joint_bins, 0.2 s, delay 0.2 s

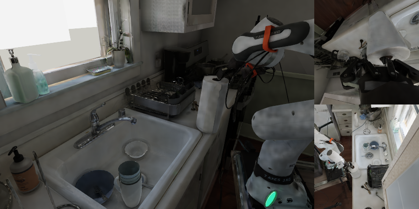R joints -62 -56 -1 -167 15 145 -26, 201 -343 273, 40 -42 -81, 71 70 -1, 49. Camera 292 621 582, 22 -87 -44, -97 -25 0

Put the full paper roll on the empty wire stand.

128 128 128 128 127 128 128 24
